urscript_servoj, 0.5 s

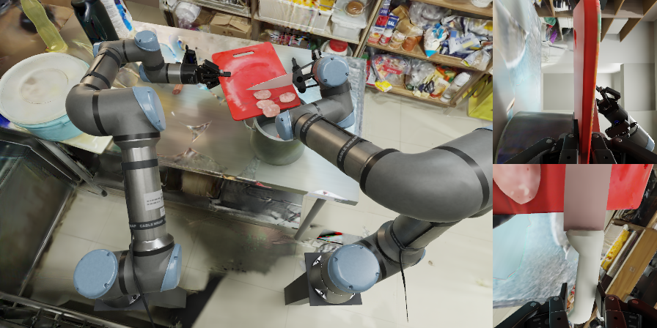R joints -68 -97 -117 -14 68 -93, 659 -316 248, 71 -12 -69, 69 33 65, 37. L joints -84 -146 -53 -168 11 97, 698 4 182, -8 -100 3, 0 3 100, 9. Camera -116 -42 1022, 46 -2 -89, -2 -100 1
servoj([-1.1862, -1.6980, -2.0481, -0.2441, 1.1841, -1.6222]) # right
rq_move(148) # right
servoj([-1.4683, -2.5516, -0.9322, -2.9285, 0.1897, 1.6893]) # left
rq_move(228) # left

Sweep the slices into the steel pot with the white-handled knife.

servoj([-1.2080, -1.8009, -1.9752, -0.1790, 1.2284, -1.6745]) # right
rq_move(255) # right
rq_move(255) # left
